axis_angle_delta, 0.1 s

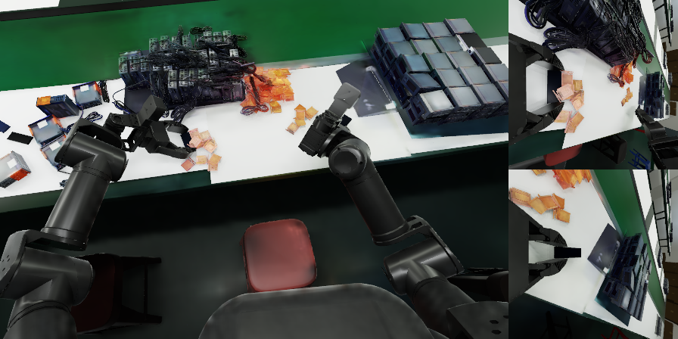R 563 -299 39, 48 -54 -69, -75 -66 0, 28. L 603 153 7, 19 -69 -69, -96 -27 0, 72. Camera 140 24 734, 42 -6 -91, -15 -99 0

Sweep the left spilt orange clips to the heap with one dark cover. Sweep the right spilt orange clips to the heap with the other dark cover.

right position: -0.3 -1.5 -0.2; rotation: -0.06 0.10 -0.99 0.5; gripper: 2.3
left position: 0.4 -1.3 -0.2; rotation: 0.07 0.77 -0.64 0.6; gripper: 6.8
